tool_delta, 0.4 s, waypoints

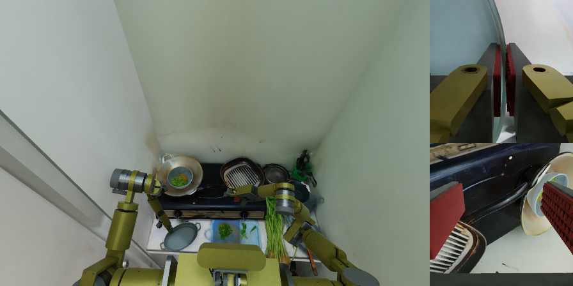R 76 976 476, -53 80 29, -81 -58 11, 59. L -274 1309 415, 20 95 -23, -62 30 73, 3. Camera 1361, 0 76 65, 100 0 0

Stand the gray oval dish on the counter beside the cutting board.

R500500500499500499501 L499501504500500499521
